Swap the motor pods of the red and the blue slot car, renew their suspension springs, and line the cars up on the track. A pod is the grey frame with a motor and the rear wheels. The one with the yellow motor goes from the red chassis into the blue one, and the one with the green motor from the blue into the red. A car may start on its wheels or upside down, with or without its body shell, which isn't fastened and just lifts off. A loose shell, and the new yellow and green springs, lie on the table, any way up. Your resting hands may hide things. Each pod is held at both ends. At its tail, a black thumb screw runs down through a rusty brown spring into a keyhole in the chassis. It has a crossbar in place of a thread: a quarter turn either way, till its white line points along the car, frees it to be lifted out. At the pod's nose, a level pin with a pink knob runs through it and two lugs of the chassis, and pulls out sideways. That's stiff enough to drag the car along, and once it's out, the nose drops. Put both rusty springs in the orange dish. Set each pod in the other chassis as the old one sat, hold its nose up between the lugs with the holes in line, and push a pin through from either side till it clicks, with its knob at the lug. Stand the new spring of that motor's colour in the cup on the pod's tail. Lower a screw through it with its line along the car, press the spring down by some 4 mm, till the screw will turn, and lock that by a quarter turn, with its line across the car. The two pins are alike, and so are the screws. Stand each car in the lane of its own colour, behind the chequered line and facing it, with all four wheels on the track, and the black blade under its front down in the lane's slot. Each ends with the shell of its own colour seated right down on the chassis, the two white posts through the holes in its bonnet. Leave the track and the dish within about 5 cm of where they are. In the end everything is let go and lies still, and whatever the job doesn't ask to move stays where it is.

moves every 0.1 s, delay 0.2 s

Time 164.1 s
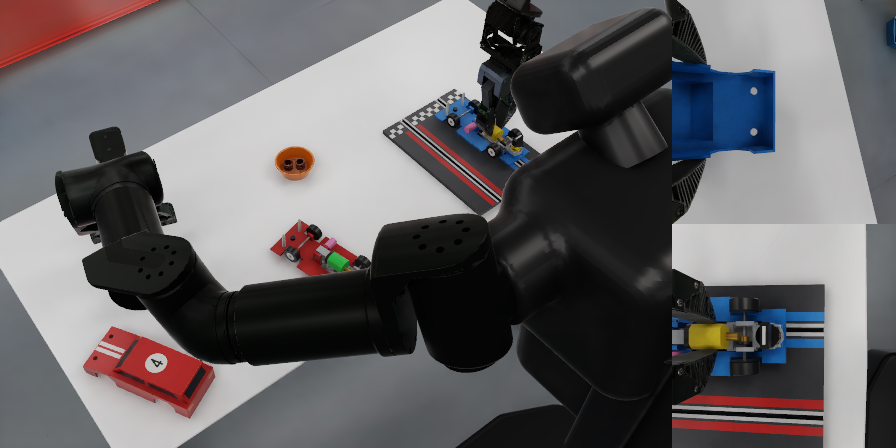C552 R573783531500600499423500436024e625674497 L410777465483587547594500534080e458688370

R501498505
R499498503
R499497503
R499497503
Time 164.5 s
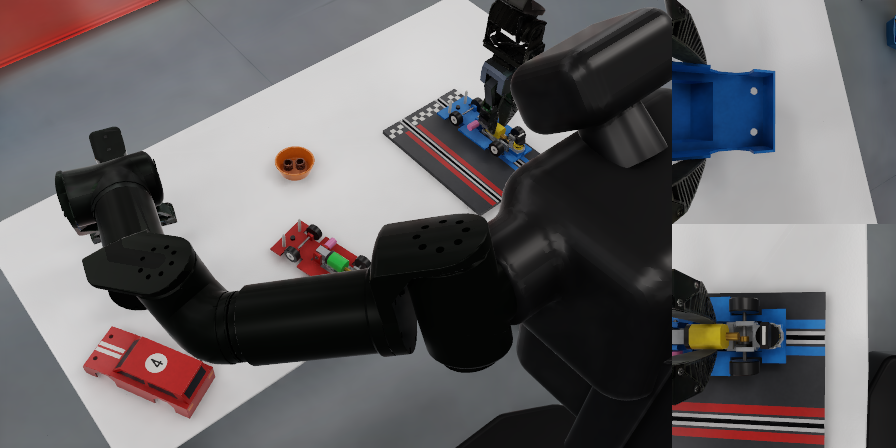C552 R575783532500600500423500437024e625674497 L410777465483587547594500534080e458688370

R499498502
R499499501
hold
R499500501
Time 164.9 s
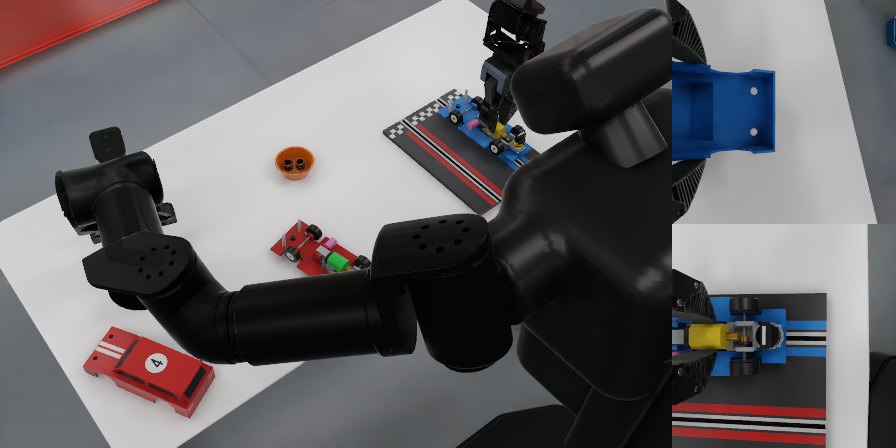C552 R575783533500600500423500437024e625674497 L410777465483587547594500534080e458688370

R499501501
R498503501500501500490
R498506500
R498508499
R500509499
R500507499500500500490
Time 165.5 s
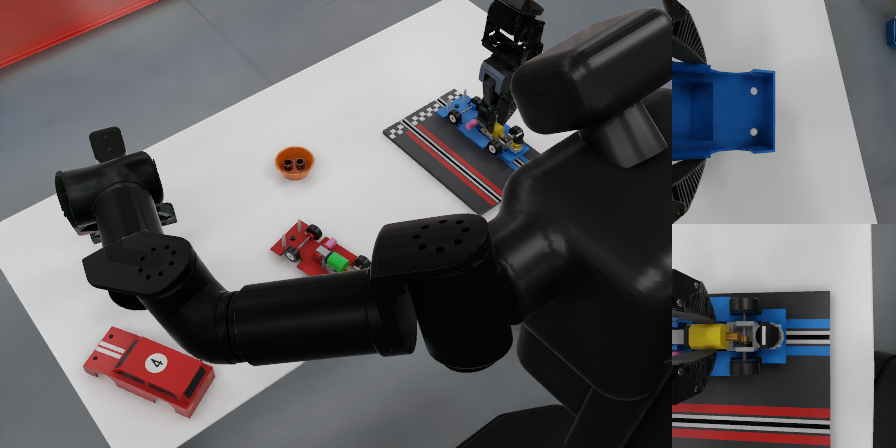C552 R574784533500600500422500437024e624674497 L410777465483587547594500534080e458688370

R501505499
R501503499
R501502499
hold
